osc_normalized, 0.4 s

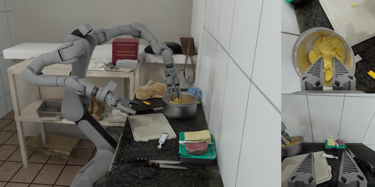R 357 -273 206, 93 -3 -36, -2 -100 3, 119. L 597 128 118, 20 -5 -98, -96 20 -21, 42. Camera 539 -1766 847, -10 93 -34, 99 10 0

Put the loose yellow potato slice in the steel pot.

[0.000, 0.000, 0.000, 0.000, 0.000, 0.000, -0.98, 0.003, 0.000, -0.058, 0.001, 0.000, 0.002, 0.36]
